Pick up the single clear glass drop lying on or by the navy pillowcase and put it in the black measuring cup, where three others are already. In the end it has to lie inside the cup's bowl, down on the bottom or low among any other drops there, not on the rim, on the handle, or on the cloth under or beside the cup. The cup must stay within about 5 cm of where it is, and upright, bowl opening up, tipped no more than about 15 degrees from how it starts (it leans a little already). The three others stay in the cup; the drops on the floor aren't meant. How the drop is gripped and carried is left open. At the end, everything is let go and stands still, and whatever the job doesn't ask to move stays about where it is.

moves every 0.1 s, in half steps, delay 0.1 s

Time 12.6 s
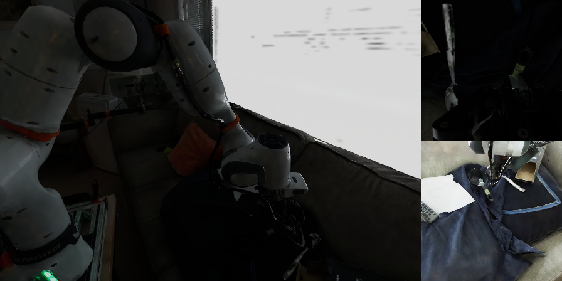C527 R548641377516598511433503574017e455498359

R567498537507520504490
R557500534505512503490
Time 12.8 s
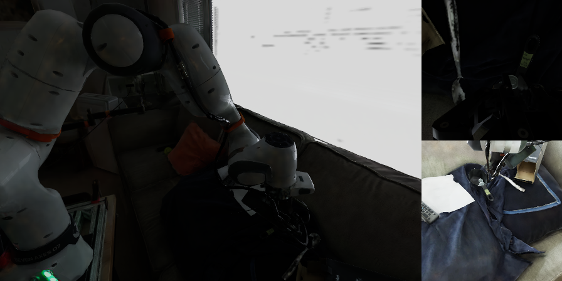C527 R553640378518598511437503578017e457501360

R546502529505508504490
R538502527502504505490
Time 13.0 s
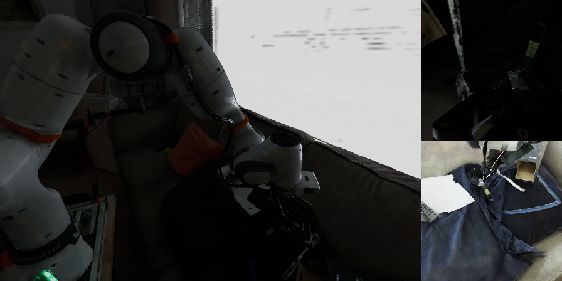C527 R557640379518598511439502579017e458503361

R530500526502502505490
R524500525
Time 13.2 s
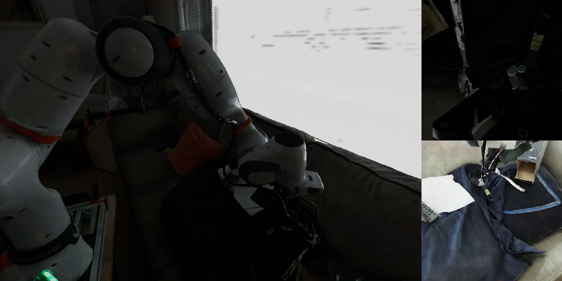C527 R561641380519598511441502580017e460505361

R520498523
R518498522
